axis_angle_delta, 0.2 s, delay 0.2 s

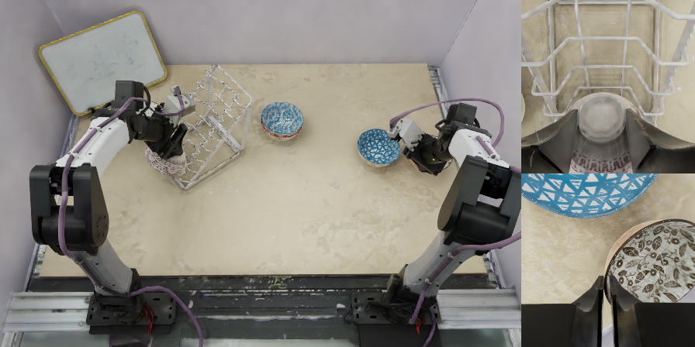R 359 -426 56, 38 14 -91, 79 -57 24, 5. L 398 231 106, 41 -50 -76, -77 -63 -1, 48. Camera -165 15 963, 48 -1 -87, 0 -100 1

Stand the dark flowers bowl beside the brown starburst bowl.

right position: -0.1 0.0 2.2; rotation: 0.23 0.94 -0.26 0.5; gripper: 0.0
left gripper: 0.5
